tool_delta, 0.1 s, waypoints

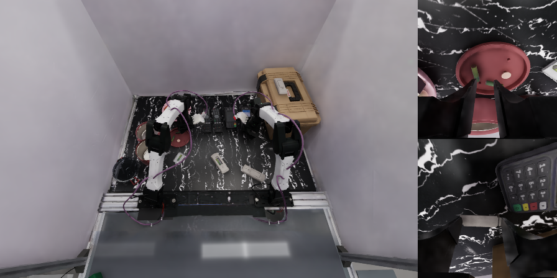R 268 919 577, -19 98 8, 39 0 92, 61. L -166 894 587, 9 99 -5, 12 -6 -99, 28. Camera 952, 0 86 50, 100 0 0

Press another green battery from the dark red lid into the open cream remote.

R500500500500500500494 L490480506508498490501
